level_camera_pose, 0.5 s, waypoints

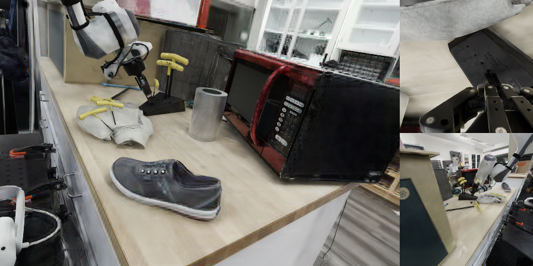R -145 257 887, 47 86 20, -39 1 92, 3. Camera 307, 7 38 92, 98 -18 0
R464564472547586520461501592003

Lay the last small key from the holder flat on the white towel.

R462551471547586519460501592000
